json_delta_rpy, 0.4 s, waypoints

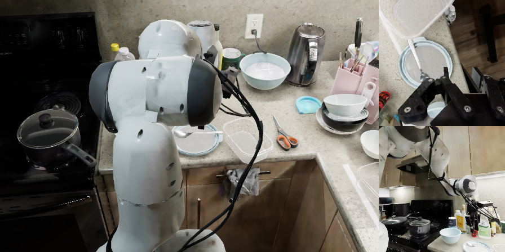R 563 -145 175, -4 -4 -100, -95 32 2, 48. Camera -349 -31 979, 74 -6 -67, -8 -100 0

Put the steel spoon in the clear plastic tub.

{"arm": {"position": {"x": 133.9, "y": 4.0, "z": -98.0}, "rotation": {"roll": 3.0, "pitch": -1.8, "yaw": 25.0}, "grip": 0.45}}
